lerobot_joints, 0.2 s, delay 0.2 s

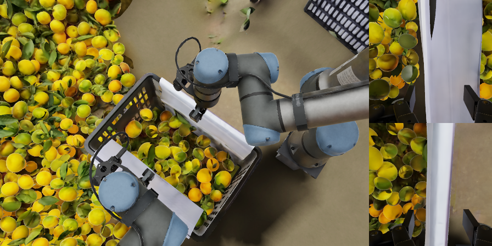R joints -49 -81 -126 -64 91 39, 365 -167 322, -2 0 -100, 3 -100 0, 61. L joints -93 -77 -126 -64 90 -2, 367 165 346, 5 0 -100, -3 -100 0, 62. Camera 238 108 1215, 16 -21 -96, -80 -60 0
{"right_j1.pos": -48.6, "right_j2.pos": -80.6, "right_j3.pos": -126.4, "right_j4.pos": -63.8, "right_j5.pos": 91.0, "right_j6.pos": 39.0, "right_grip.pos": 69, "left_j1.pos": -93.3, "left_j2.pos": -77.0, "left_j3.pos": -126.4, "left_j4.pos": -63.6, "left_j5.pos": 90.2, "left_j6.pos": -2.2, "left_grip.pos": 70}

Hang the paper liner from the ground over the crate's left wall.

{"right_j1.pos": -49.7, "right_j2.pos": -74.9, "right_j3.pos": -115.5, "right_j4.pos": -80.2, "right_j5.pos": 91.0, "right_j6.pos": 37.9, "right_grip.pos": 70, "left_j1.pos": -92.0, "left_j2.pos": -72.6, "left_j3.pos": -115.2, "left_j4.pos": -78.9, "left_j5.pos": 90.2, "left_j6.pos": -0.8, "left_grip.pos": 71}
